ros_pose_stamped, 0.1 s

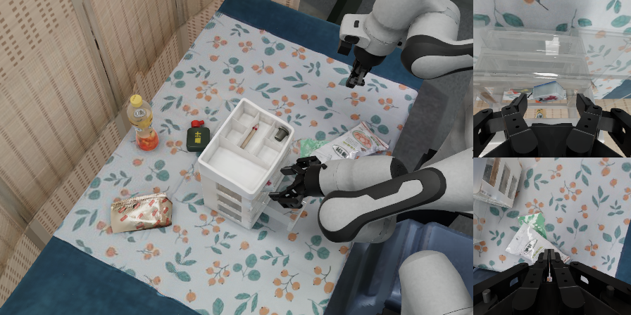R 324 -262 276, 16 3 -99, 16 -99 0, 1. L 399 28 178, 73 -1 -68, 3 100 2, 66. Camera 264 610 1327, 20 -46 -87, -92 -39 0
right_pose: {position: {x: 0.3238, y: -0.2625, z: 0.2759}, orientation: {x: -0.993, y: -0.080, z: -0.083, w: 0.006}}
right_gripper: {position: 0.0015}
left_pose: {position: {x: 0.3994, y: 0.0283, z: 0.1776}, orientation: {x: 0.017, y: 0.917, z: 0.004, w: 0.398}}
left_gripper: {position: 0.0658}

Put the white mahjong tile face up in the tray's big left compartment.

right_pose: {position: {x: 0.3240, y: -0.2627, z: 0.2759}, orientation: {x: -0.993, y: -0.080, z: -0.083, w: 0.006}}
right_gripper: {position: 0.0000}
left_pose: {position: {x: 0.4191, y: 0.0232, z: 0.1596}, orientation: {x: 0.017, y: 0.919, z: -0.005, w: 0.393}}
